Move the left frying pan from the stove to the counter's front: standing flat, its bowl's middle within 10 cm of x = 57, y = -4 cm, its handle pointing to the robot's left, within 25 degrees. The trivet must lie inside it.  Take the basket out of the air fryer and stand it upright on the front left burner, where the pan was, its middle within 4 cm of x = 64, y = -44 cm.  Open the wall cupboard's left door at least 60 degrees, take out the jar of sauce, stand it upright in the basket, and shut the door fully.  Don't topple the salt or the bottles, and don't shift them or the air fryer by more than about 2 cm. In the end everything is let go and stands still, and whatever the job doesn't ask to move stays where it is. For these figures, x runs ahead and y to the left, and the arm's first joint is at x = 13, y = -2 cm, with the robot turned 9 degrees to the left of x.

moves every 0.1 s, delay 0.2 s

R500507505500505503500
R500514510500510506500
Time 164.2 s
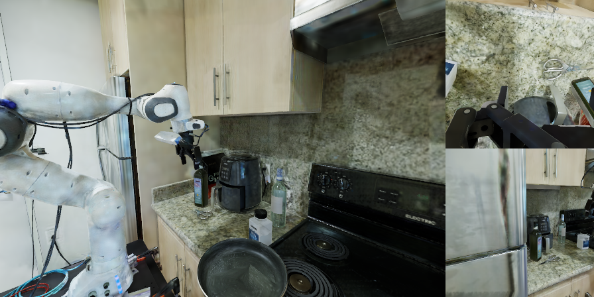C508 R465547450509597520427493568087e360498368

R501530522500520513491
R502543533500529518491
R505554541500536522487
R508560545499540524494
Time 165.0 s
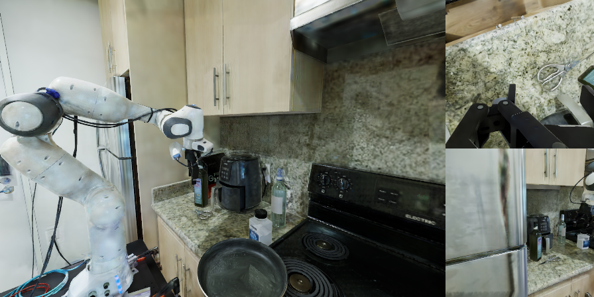C508 R463570467486596523478474594066e375487384

R508561547499543525487
R507562548499543525494
R506565551499542525489
R505567554499541525495
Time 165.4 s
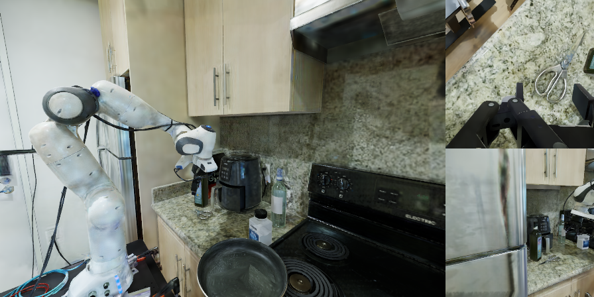C508 R464588480473591532525474593051e390482397

R503564553498536523491
R502561553498532520500
R503550548498525516500
R504541544499520512500
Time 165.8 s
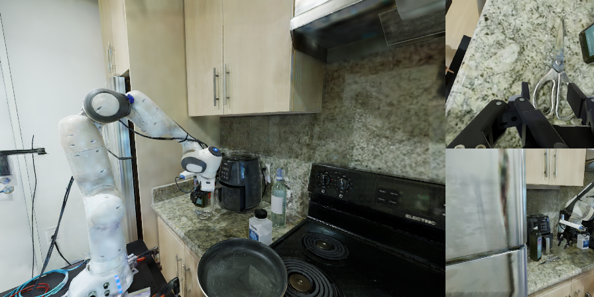C508 R463608494466583544562485577043e404482411

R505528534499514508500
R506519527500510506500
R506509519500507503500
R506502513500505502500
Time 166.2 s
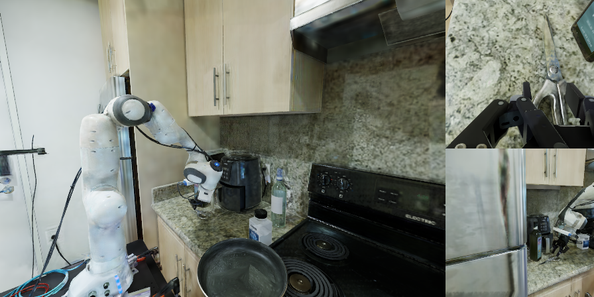C508 R462619503464580548574493567043e414485421

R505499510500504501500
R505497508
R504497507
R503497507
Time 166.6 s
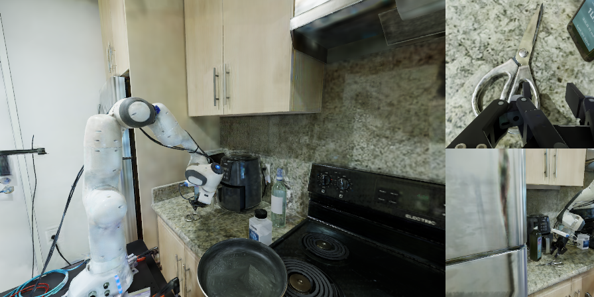C508 R463620505464580549575494565043e416486423

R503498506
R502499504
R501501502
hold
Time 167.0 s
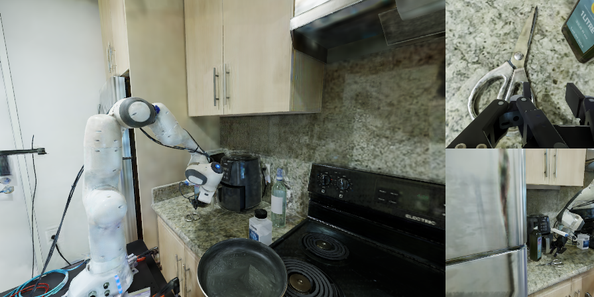C508 R463620506465580549577494564043e416486423

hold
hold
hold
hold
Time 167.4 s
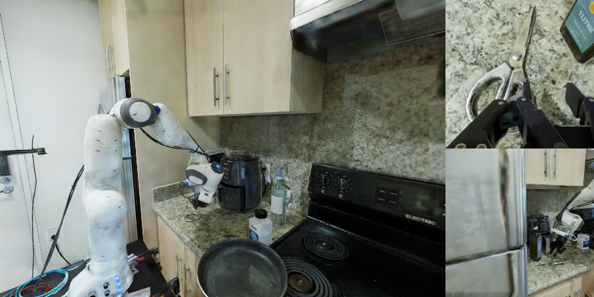C508 R463620507465580549577494563043e416486423

hold
R493500502499503499500
R485502504498507499500
R470505507495514499500
R455507506492520499500
R454510504492519499500
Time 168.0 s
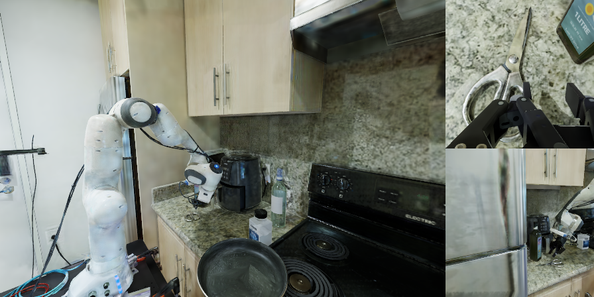C508 R462621509469580551581495558043e415486424

R457510502493517499500
R472513499496511499500
R486516497498506499500
R495516496499503499500
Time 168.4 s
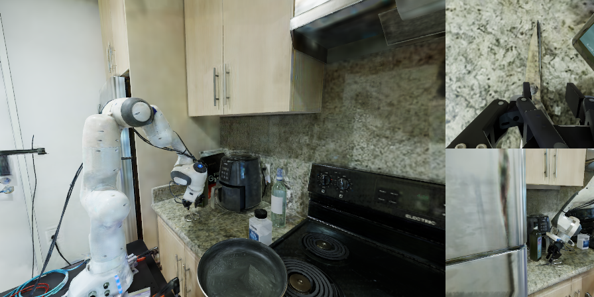C508 R449626514478584549590498544043e411486426

R500517496
R500513497
R501508498
R501503500
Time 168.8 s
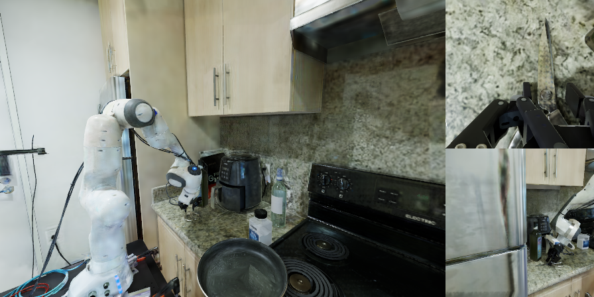C508 R448629513480585549592498540043e411486428

hold
hold
hold
R501501500501498499460
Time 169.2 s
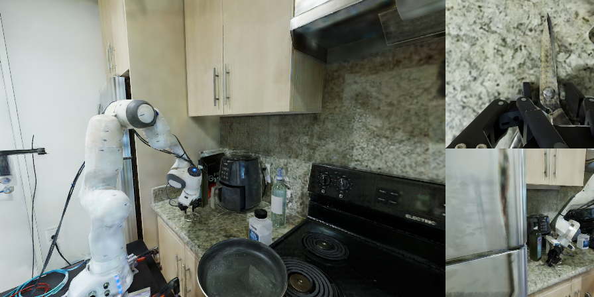C508 R448631513480585549592499540043e411487429

R501501500501499500460
R501501500500499500460
R501501499500500500470
R500501499500500500476
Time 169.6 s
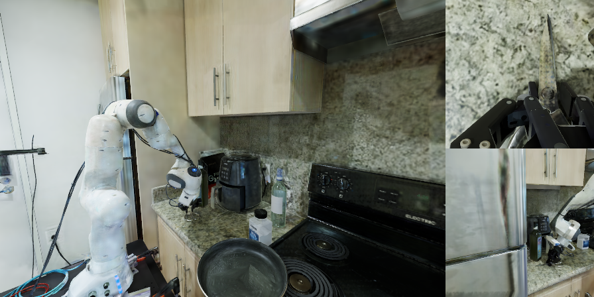C508 R448631513480585549591497541027e411487429

R500501499500500500476
R500501499500500500476
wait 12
R500492499
R500484499
R500462499
R500441499
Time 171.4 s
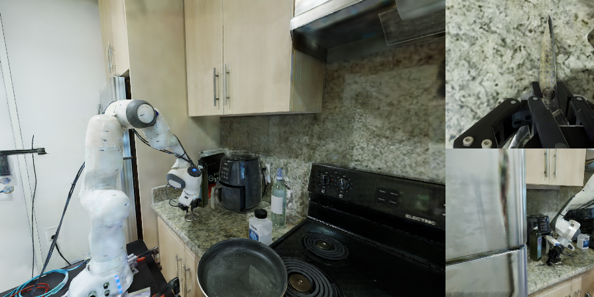C508 R448630513480585549591497542024e411486428

R500415498
R497397495
R499393480
R501397466
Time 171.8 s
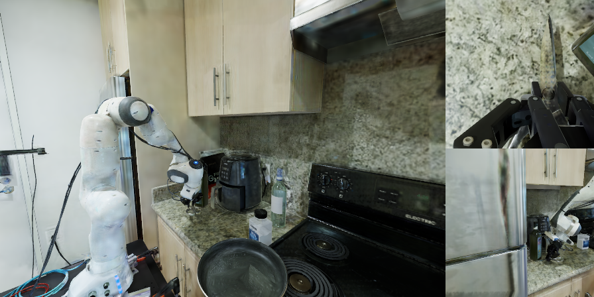C508 R450616516480585548590496543024e405484420

R509414445
R516430430499502502490
R522450418498503502490
R526464412498503502490
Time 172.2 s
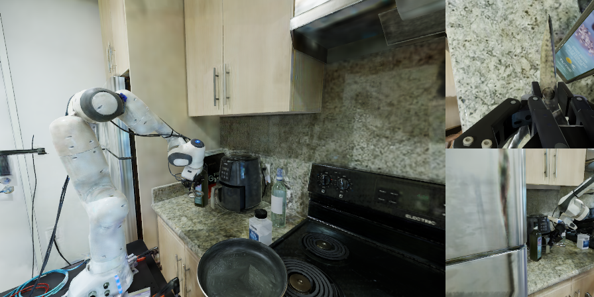C508 R454593509480584550590496543024e393482404

R527473411
R527478412
R527480413
R527481414
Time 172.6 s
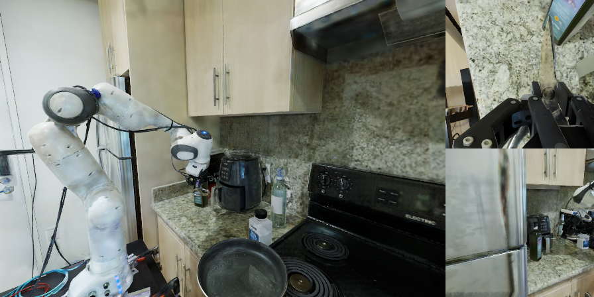C508 R467582482481585550592497540024e384483393

R528482416
R531481417
R533482418
R535484418
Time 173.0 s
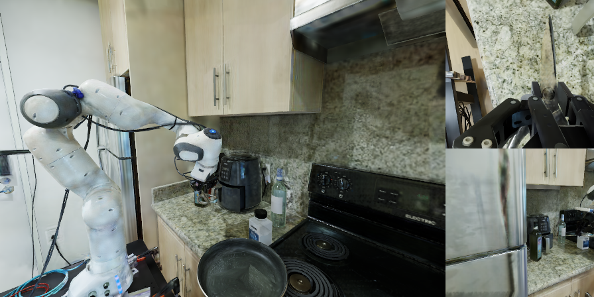C508 R477580460481585550592497539024e382484390

R536488417
R538491417498499502490
R539493416498499502490
R539494416498499503490
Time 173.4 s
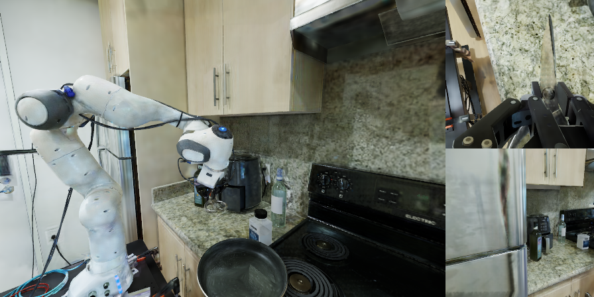C508 R489577433483584551592494539024e386483390

R539495416497499503490
R540496415497498503490
R539502416497498504490
R539508418497498504490
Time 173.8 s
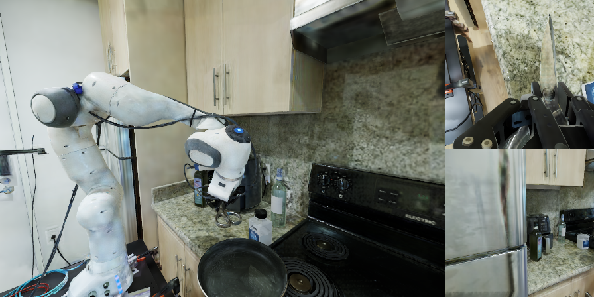C508 R500577412485584552592493537024e397482392

R536520430498499504490
R532530441499499504490
R522545461499498504490
R514554476499498504490
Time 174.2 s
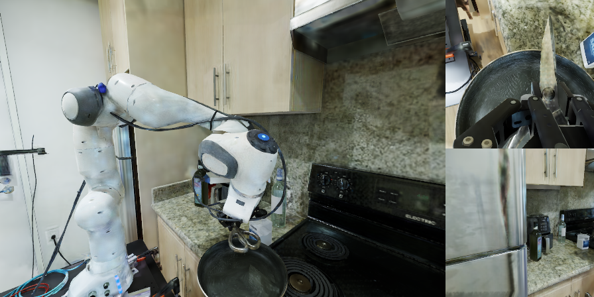C508 R512583386485585550593494537024e417485397

R508558488500498504490
R505558494
R504549497
R502542498
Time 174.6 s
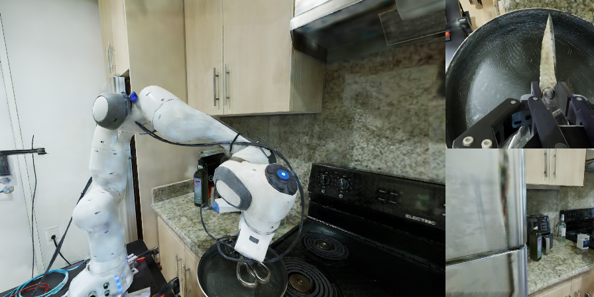C508 R514602380481585550592497539024e433490400

R501528500
R500517501
R501504501
hold
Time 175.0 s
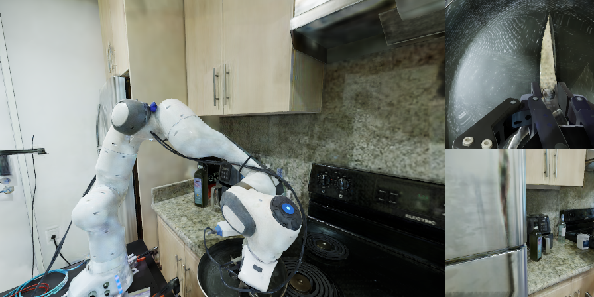C508 R515614380480585549592499540024e441495402

hold
hold
hold
R500499501499501499520
R500499501499501499520
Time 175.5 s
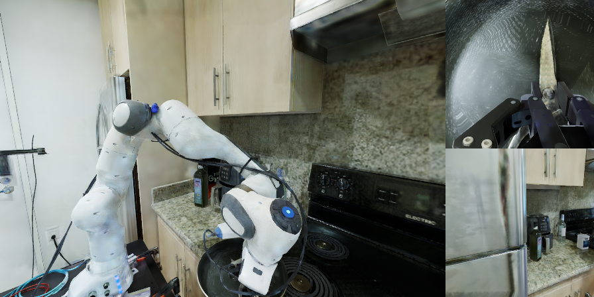C508 R515615380480584550592498540024e441495402

R500499501499501499520
R498499501500501500513
R497498502
R496497502
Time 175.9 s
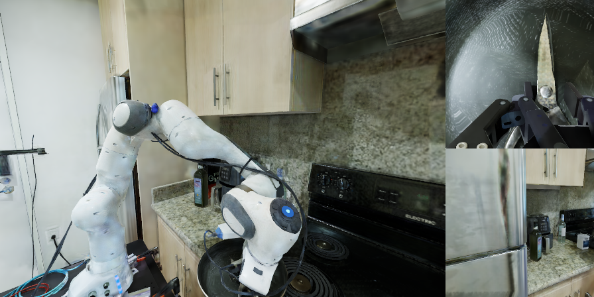C508 R516615380481585549592497540044e441495402

R496497502
R496497502
R496497502
R496497502
R497497502
R497497502
R498490502
R499483501
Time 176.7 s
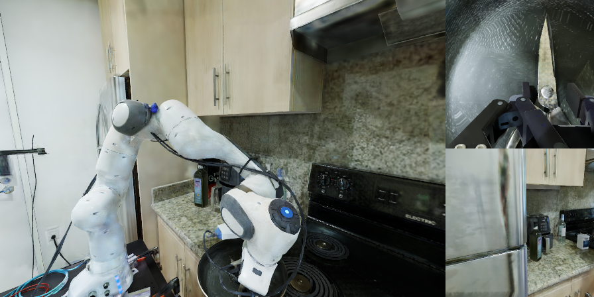C508 R515615380481585550592497540044e441495401

R500465500
R499449499
R497443492500496496500
R496441484499492491500
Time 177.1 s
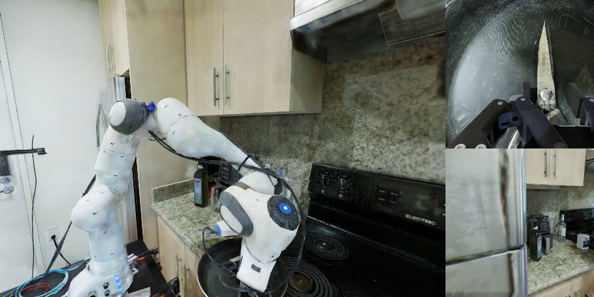C508 R515612380482585550592497539044e438493401

R492456471499486484500
R487471462500480479500
R483488456501476475496
R481499452500475472500
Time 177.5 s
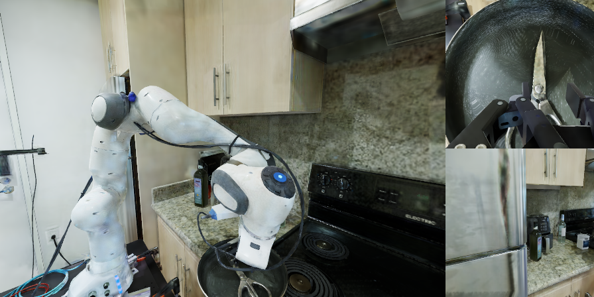C508 R514596374488587548587486548044e428488397

R482505451500474471495
R483505453499473470500
R486506455500474470500
R488506456500474469500
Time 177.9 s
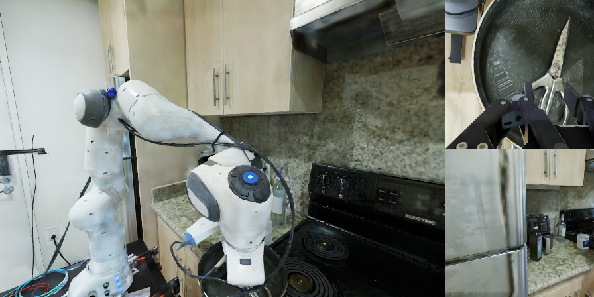C508 R508596360500588547566465566038e421486394

R491510461500477473500
R493514464499480476500
R498516475499486484500
R503519482498491490500
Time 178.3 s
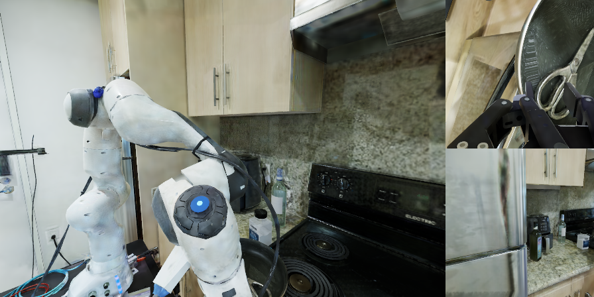C508 R504598348513585550538449577038e419486391

R506515489498494495500
R508511491498496497500
R508506492498497498500
R508503492498498498500
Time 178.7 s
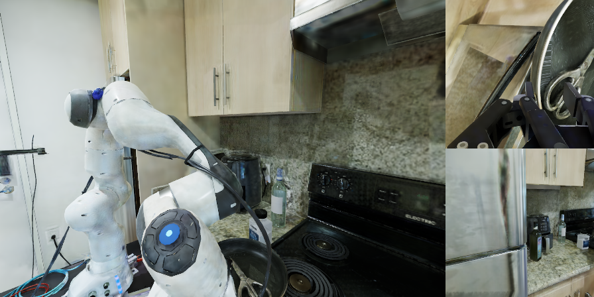C508 R502602346516584552530446579038e421487390

R508501491498498498500
R508501491498498498500
R507501492498498498500
R505501493
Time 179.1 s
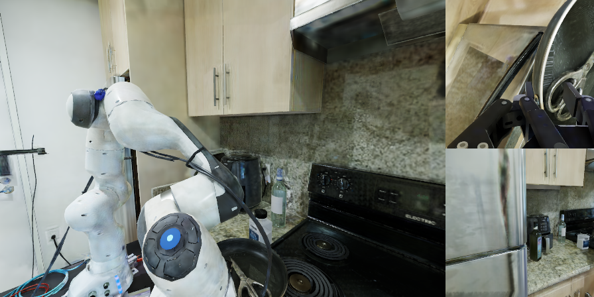C508 R503603346516584551529446579038e422487390

R503501495
R501501497
hold
hold
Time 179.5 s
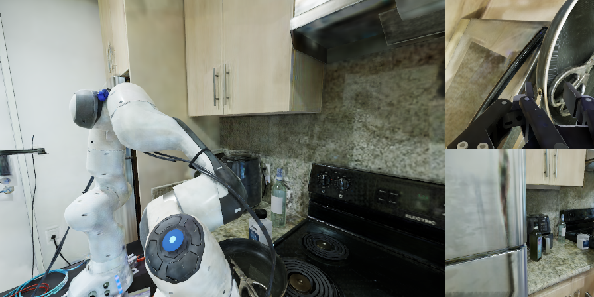C508 R504603344517585550527447580038e424488390

R499498502
R499498502
R499498502
R499498502
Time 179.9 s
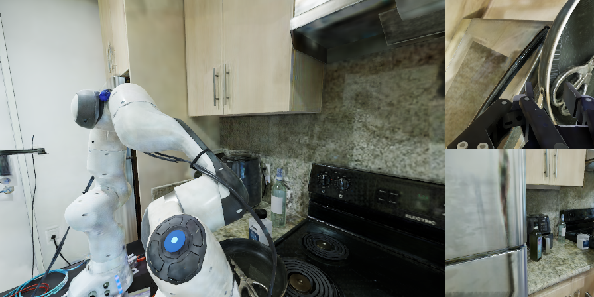C508 R505604343517585550527447581038e424488390

R499498502
R499498502
R499498502
R499498502
R499498502
R499498502
R499498501
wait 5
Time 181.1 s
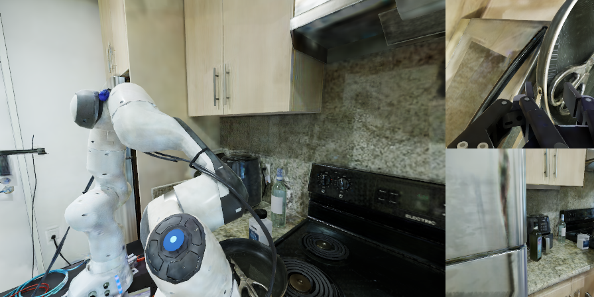C508 R504603344517585550526447580038e424488390

hold
R498507504
R497514508
R499521512500501501494
R502527515499501500494
R506530515498500499493
R508532514
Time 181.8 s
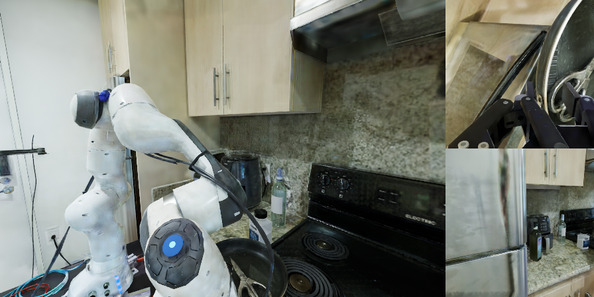C508 R503606347516584552528446579031e424488390

R508530510
R507527506
R505520501
R504514497
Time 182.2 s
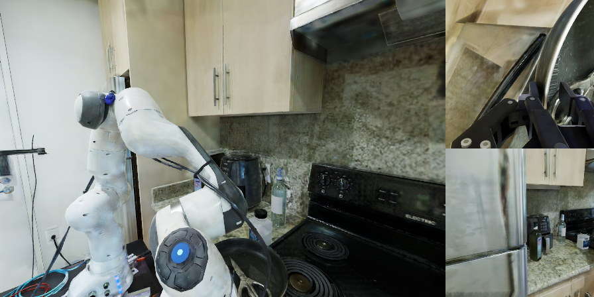C508 R504612352516584552528445579029e426488391

R504510496
R504508495
R504508495498500499471
R504508495498500499471
